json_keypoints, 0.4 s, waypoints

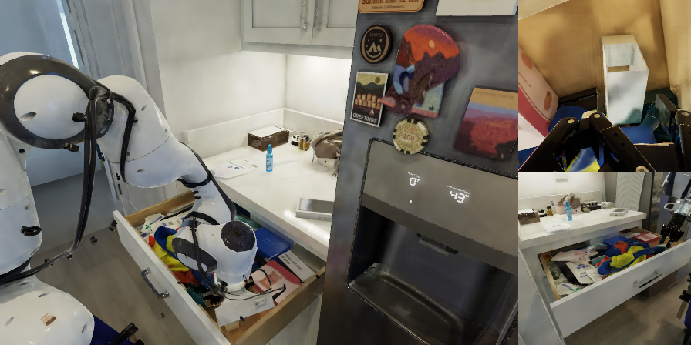R 380 -102 -112, 21 28 -94, -78 62 1, 52. Camera -82 -460 581, 79 43 -45, 48 -88 0
{"arm": {"points": [354.5, -135.9, 0.5, 407.9, -124.3, -112.2, 352.0, -79.7, -111.4]}}

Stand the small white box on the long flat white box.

{"arm": {"points": [358.9, -136.7, -17.4, 412.0, -125.7, -130.3, 354.5, -82.5, -130.2]}}
